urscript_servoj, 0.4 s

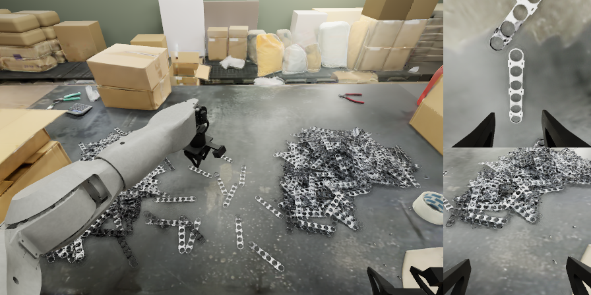R joints 45 -4 -17 146 -12 -33 7, 344 -309 122, 93 -1 -37, -1 -100 2, 89. L joints 68 25 -70 -57 -22 -1 86, 755 148 66, 1 -1 -100, -87 50 -1, 43. Torso joints -236. Base. Camera 155 59 637, 77 1 -64, 0 -100 -1
servoj([0.7941, -0.0754, -0.2955, 2.5448, -0.2010, -0.5825, 0.1180]) # right
rq_move(3) # right
servoj([1.1821, 0.4425, -1.2278, -0.9980, -0.3895, -0.0142, 1.5050]) # left
rq_move(132) # left
set_torso([-0.236])
set_base([0.000, 0.000, 0.0000])

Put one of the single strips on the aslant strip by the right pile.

set_base([0.014, 0.000, 0.0000])
